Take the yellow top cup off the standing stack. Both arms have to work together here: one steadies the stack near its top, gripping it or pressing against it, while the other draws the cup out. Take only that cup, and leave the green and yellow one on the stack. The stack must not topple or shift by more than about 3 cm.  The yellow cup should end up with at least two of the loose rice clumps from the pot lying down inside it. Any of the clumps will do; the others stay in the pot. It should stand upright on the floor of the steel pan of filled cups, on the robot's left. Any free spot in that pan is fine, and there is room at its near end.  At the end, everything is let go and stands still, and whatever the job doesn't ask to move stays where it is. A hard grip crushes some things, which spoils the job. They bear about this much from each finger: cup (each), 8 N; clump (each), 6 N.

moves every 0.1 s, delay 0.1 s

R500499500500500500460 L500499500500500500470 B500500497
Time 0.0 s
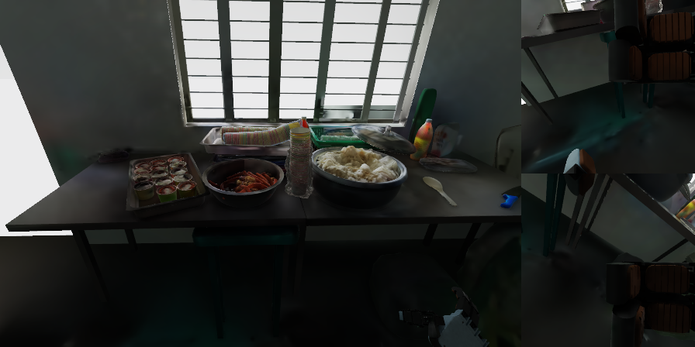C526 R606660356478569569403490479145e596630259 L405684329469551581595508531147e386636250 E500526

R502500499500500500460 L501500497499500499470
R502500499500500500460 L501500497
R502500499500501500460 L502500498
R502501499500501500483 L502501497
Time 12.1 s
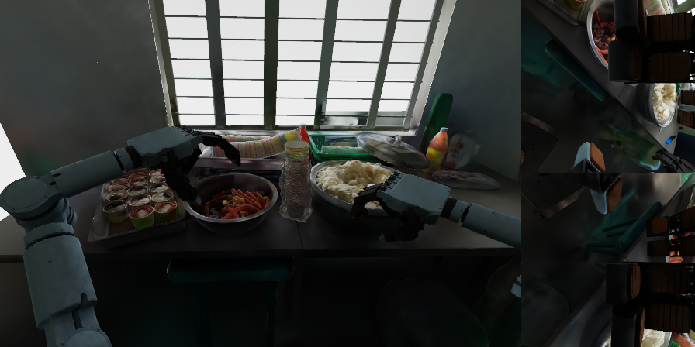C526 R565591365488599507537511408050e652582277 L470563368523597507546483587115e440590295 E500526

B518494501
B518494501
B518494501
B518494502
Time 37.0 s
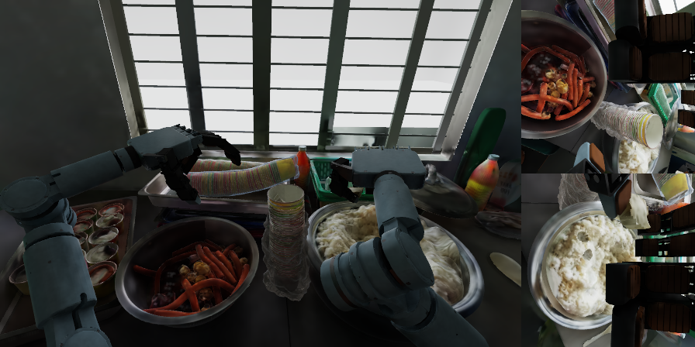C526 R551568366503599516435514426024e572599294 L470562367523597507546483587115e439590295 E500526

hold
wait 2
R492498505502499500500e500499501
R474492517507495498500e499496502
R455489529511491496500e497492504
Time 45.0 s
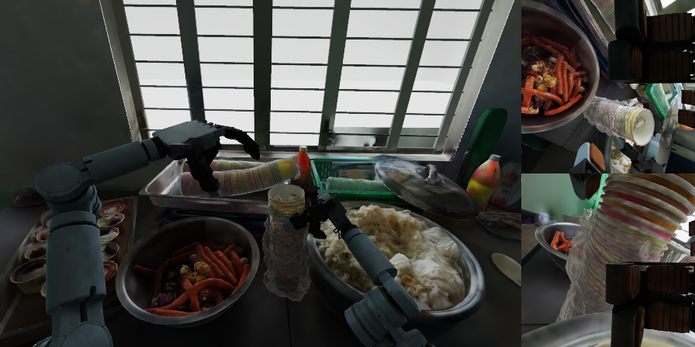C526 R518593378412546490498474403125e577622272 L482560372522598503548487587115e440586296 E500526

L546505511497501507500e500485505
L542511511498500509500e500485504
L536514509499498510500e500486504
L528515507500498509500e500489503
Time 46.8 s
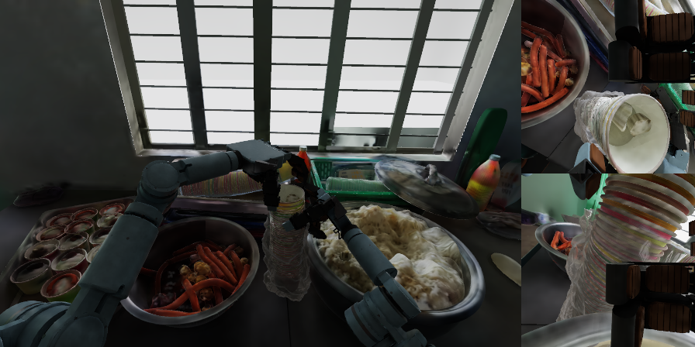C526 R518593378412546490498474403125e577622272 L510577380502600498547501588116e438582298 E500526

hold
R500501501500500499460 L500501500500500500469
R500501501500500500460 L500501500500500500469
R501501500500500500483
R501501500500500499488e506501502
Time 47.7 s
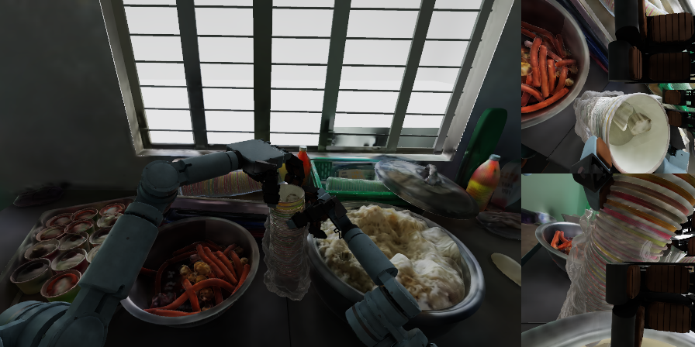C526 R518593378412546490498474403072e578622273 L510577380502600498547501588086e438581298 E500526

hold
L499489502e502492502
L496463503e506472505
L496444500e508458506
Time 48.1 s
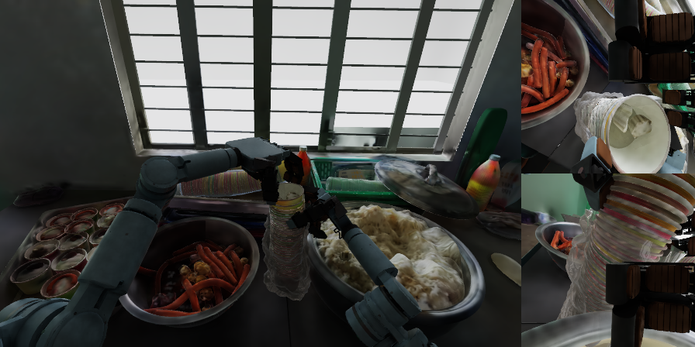C526 R518593378412546490498474403072e578622273 L508570381502600498547501588086e439577299 E500526

L499453497e506466503
L500479498e503485501
L500496500
hold
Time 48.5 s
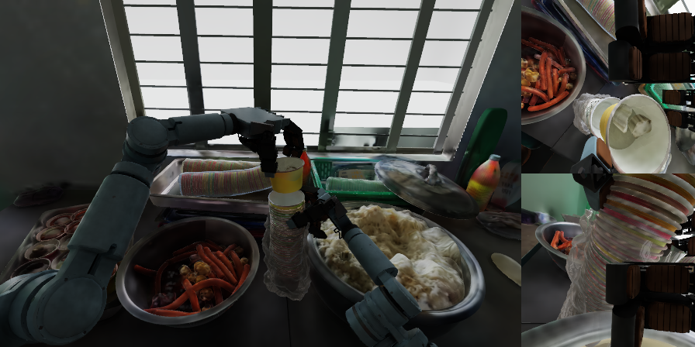C526 R518593378412546490498474403072e578622273 L508558381502600499547500588086e440567300 E500526

hold
hold
hold
L466501517500496499500e489505507
L385502548502486499500e462517520
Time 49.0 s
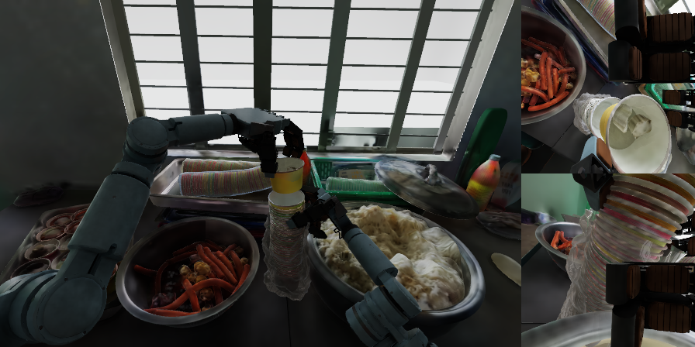C526 R518593378412546490498474403072e578622273 L505558382503600498546500589086e438568301 E500526

L324505556505479500500e442524525
L392504529503486500500e464515514
L438504510502491501500e478509506
L461502505502496502500e487506503
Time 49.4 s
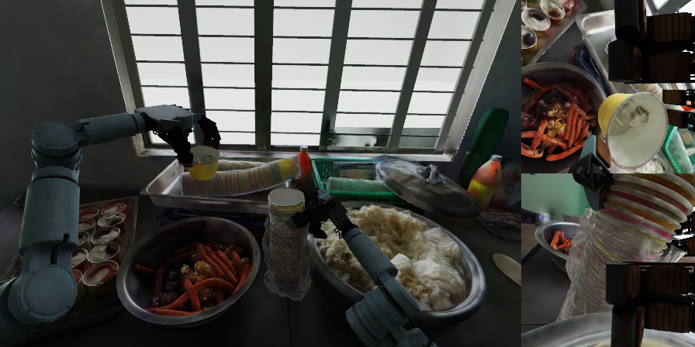C526 R518593378412546490498474403072e579622273 L455559398502600504527496596086e424574307 E500526

L488502502
hold
hold
hold
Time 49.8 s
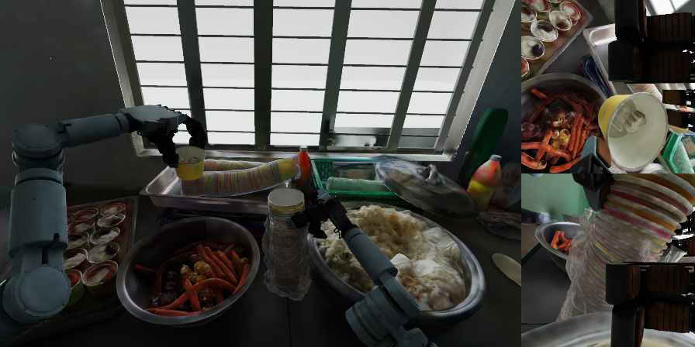C526 R518593378412546490498474403072e579621273 L448560399501600504524495597086e420576308 E500526

L495504501500499499500e499504500
L480515502498496496500e494513499
L460529503496493493500e487524498
L441543502496490492500e481535495
L425555497495486491500e477544490
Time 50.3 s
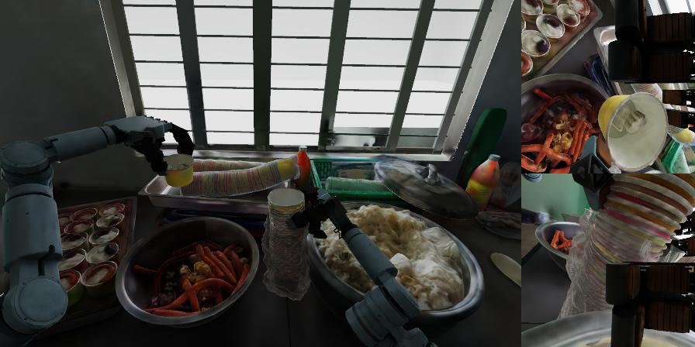C526 R518593378412546490498474403072e579622273 L436568399509600502517497599086e417583307 E500526

L413563487494483493500e472549483
L405566475495482496500e469552476
L402565462496482500500e467552469
L405559451496482504500e466549462
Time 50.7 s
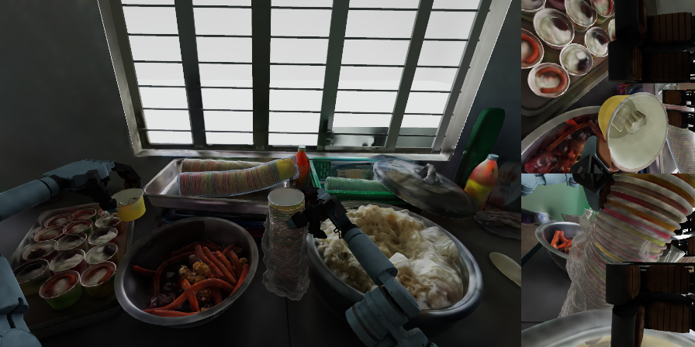C526 R518593378412546490498474403072e579622273 L397594392518598499491503600086e405603299 E500526

L413549443497483507500e466544457
L424538439497486511500e468538454
L438527440496489513500e470529455
L453517447497492513500e474522458
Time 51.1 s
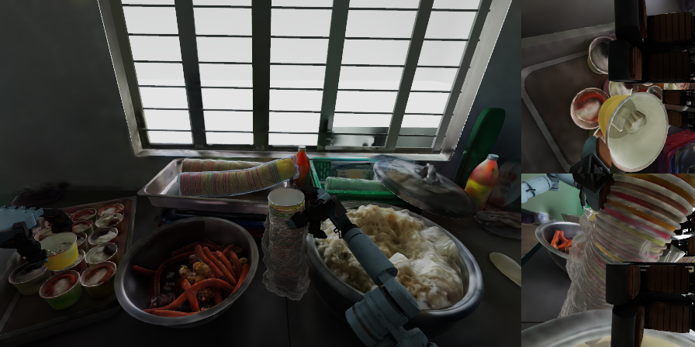C526 R518593378412546490498474403072e578622273 L362612367506600498468504595086e390621281 E500526

L467510457497495512500e478515464
L478505468497497510500e484509473
L488503482498498506500e491505485
L496502493e497502494
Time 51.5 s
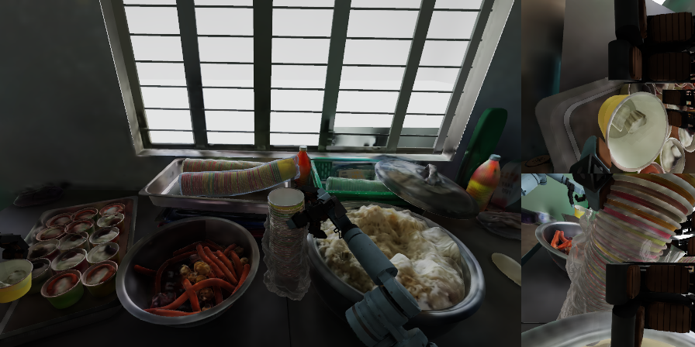C526 R518593378412546490498474403072e579622273 L348616351491599494461502592086e382627268 E500526

hold
hold
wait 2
L501506501501499498500e506503497
L502522501504495494500e522511488
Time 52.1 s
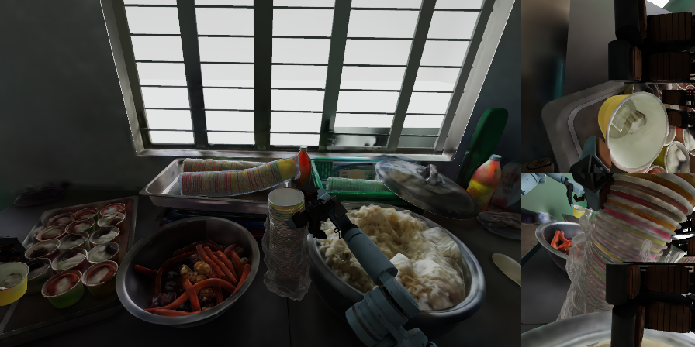C526 R518593378412546490498474403072e579622273 L348616350490599494460502592086e383628266 E500526

L502540498505490489500e540516478
L502553491504485487500e548515473
L500552485502484488500e546510474
L501537486500490491500e529505484
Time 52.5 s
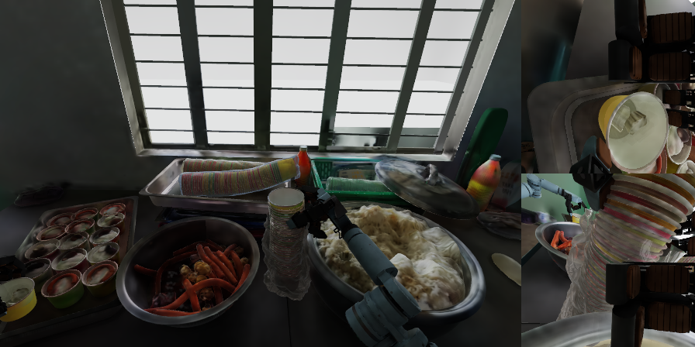C526 R518593378412546490498474403072e579622273 L347633348505600501444502583086e397633258 E500526

L502516494499496496500e511502494
L501503499
hold
hold
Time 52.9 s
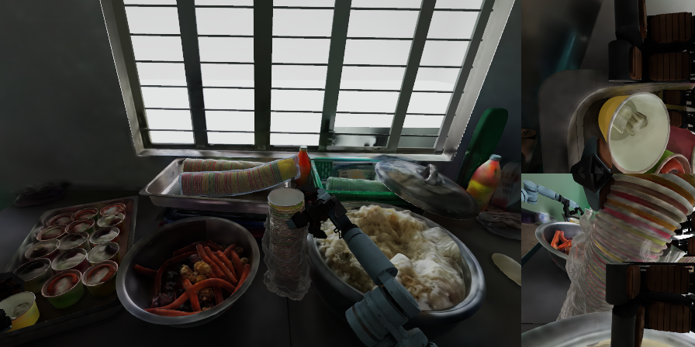C526 R518593378412546490498474403072e579622273 L348640345511599501439506579086e403634254 E500526

hold
R500501500500500500540 L500501500500500500517
R500502500500500500540 L500502500500500500517
R500502500500500500533 L500501500500500500507e493502489
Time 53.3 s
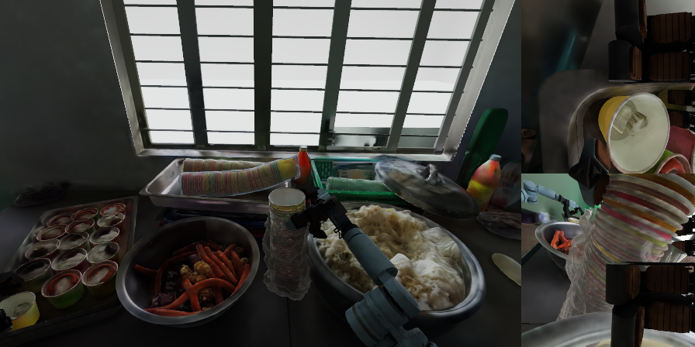C526 R518593379412546490498475403100e578622273 L347640345511599501439506579095e403634254 E500526

R499501500500500500519 Le492502489
R500500500500500500508
hold
hold
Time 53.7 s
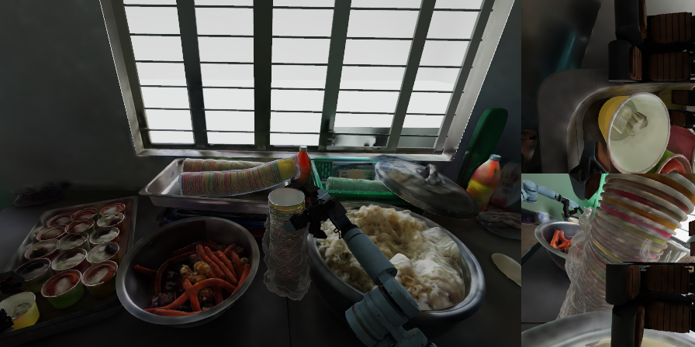C526 R518593379412546490498475403125e578622273 L348640345511599501439506579099e402634252 E500526

hold
hold
L501493501e497500501
L501477501e491499508
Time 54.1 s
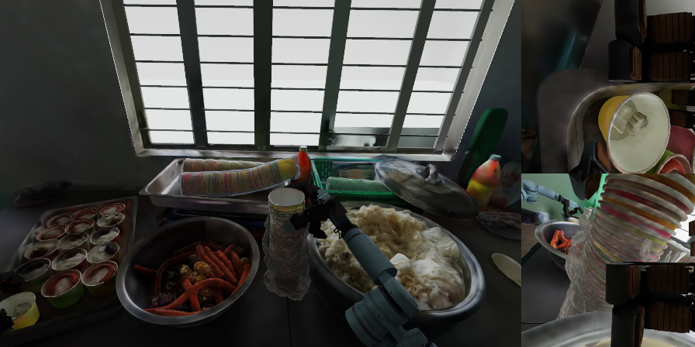C526 R518593379412546490498475403125e578622273 L348639345511599501439506579099e401634252 E500526

L499467500e487498512
L497473499e489498511
L498488500e495499505
L499498501
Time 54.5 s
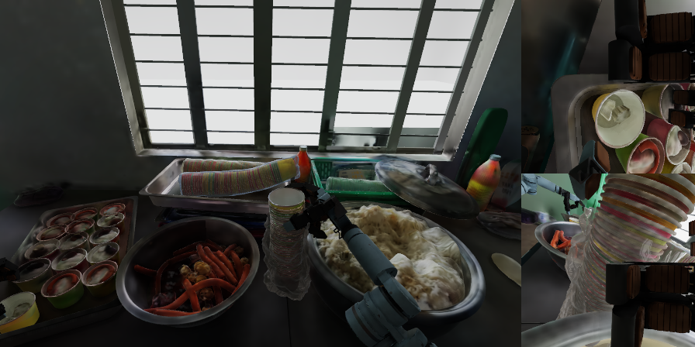C526 R518593379412546490498475403125e579622273 L348629345511599501440506579099e398634255 E500526

hold
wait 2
R514497500e513502502
R540491497501501501500e540506504
R551490489500501501500e558506502
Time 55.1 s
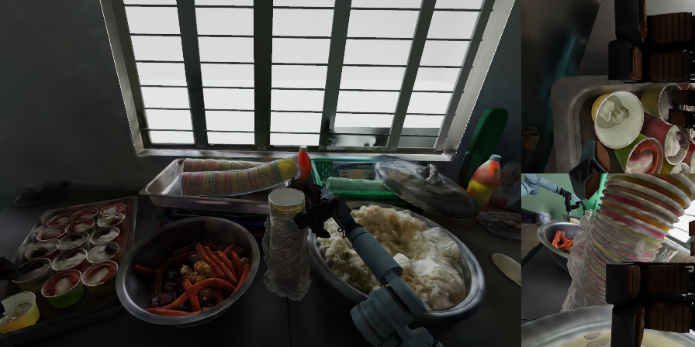C526 R523592378411545490498475403126e583622273 L348628345511599501439506579099e397634256 E500526

R536496487499499498500e548502500
R514499494e521500500
R503500499
hold
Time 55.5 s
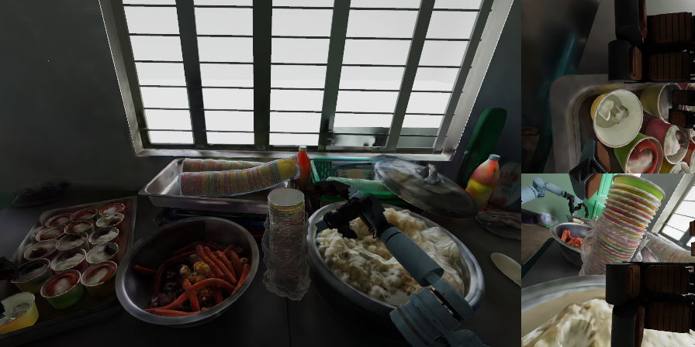C526 R535590375412546489498474403126e598623274 L348628345511599501439506579099e397634256 E500526

hold
hold
hold
hold
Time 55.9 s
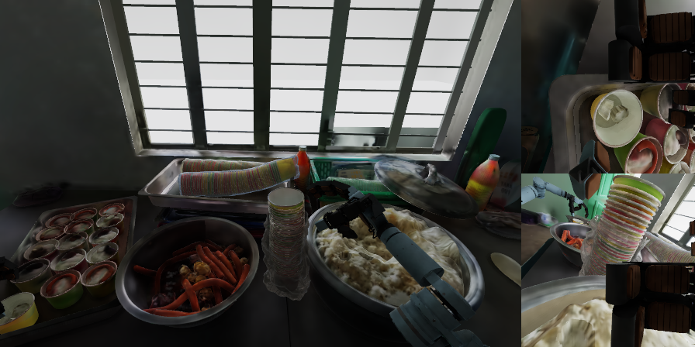C526 R535590375412546489498474403126e598623274 L348628345511599501439506579099e397634256 E500526

hold
hold
hold
hold
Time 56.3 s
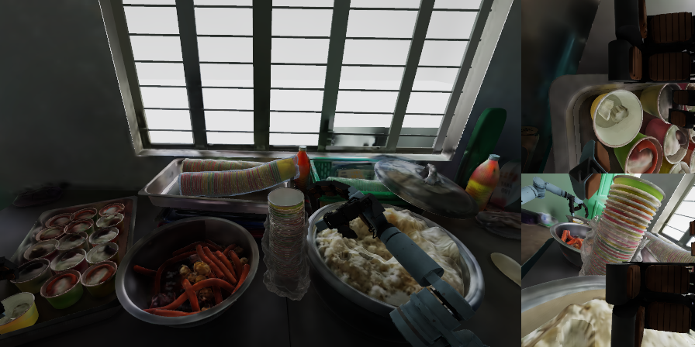C526 R535590375412546489498474403126e598623274 L348628345511599501439506579099e397634256 E500526

hold
hold
hold
hold
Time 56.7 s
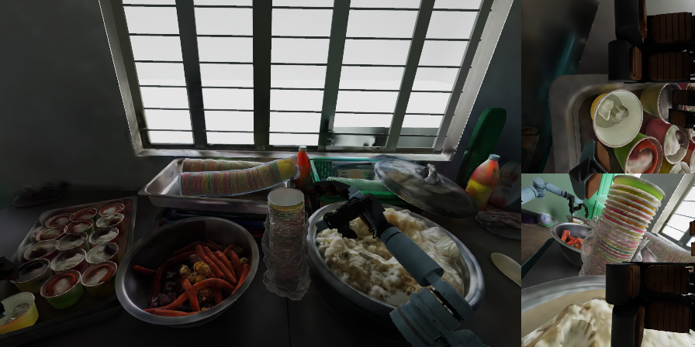C526 R535590375412546489498474403126e598623274 L348628345511599501439506579099e397634256 E500526

done
